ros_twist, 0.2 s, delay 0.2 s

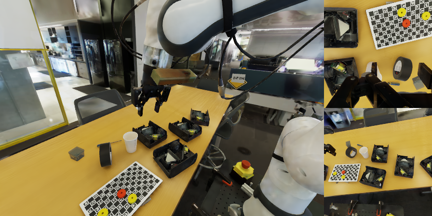R 430 173 388, 16 4 -99, 19 98 7, 62. Camera 117 462 603, 59 -68 -42, -74 -67 4

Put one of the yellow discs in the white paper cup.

twist: {linear: {x: -0.012, y: 0.087, z: -0.117}, angular: {x: -0.03, y: 0.10, z: 0.01}}
gripper: {position: 0.056}
